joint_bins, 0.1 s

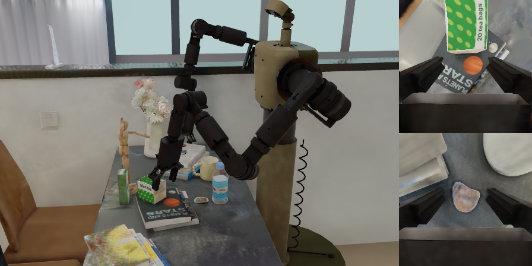R joints 15 91 -85 -93 66 -4 76, 388 -374 22, 18 16 -97, 65 -76 0, 72. L joints -128 -87 136 -101 -31 109 -11, 489 213 125, 19 -18 -97, -71 -71 0, 76. Camera 492 1494 791, -10 -93 -34, -99 10 0

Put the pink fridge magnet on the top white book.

127 128 128 128 128 129 128 236 128 128 128 128 128 128 128 253
